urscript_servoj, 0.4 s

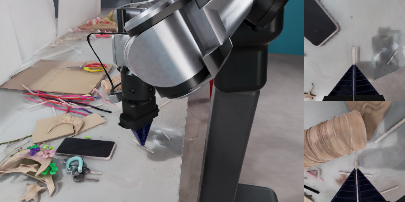R joints -60 -44 61 -104 -66 85 38, 316 -98 27, 0 1 -100, -85 -53 0, 5. L joints -40 77 -59 -136 61 78 53, 210 251 39, 0 0 -100, -56 -83 0, 4. Camera 71 831 520, 16 -85 -50, -98 -19 0
servoj([-1.0521, -0.7629, 1.0677, -1.8187, -1.1482, 1.4913, 0.6628]) # right
rq_move(242) # right
servoj([-0.6912, 1.3454, -1.0237, -2.3665, 1.0727, 1.3648, 0.9186]) # left
rq_move(245) # left

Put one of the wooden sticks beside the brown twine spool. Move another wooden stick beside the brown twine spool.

servoj([-1.0353, -0.7650, 1.0776, -1.7914, -1.1333, 1.4662, 0.6390]) # right
rq_move(255) # right
rq_move(255) # left
